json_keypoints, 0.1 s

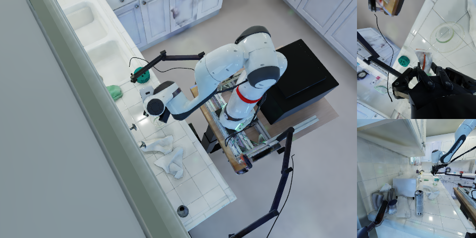R 407 -240 178, -6 -50 -87, 73 57 -38, 42. Camera 523 327 1351, -17 -33 -93, -89 46 0
{"arm": {"points": [414.3, -180.4, 282.2, 384.8, -257.6, 190.0, 429.9, -222.5, 166.8]}}

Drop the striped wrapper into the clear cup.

{"arm": {"points": [405.4, -134.7, 284.3, 399.4, -216.8, 196.3, 418.1, -209.6, 190.7]}}
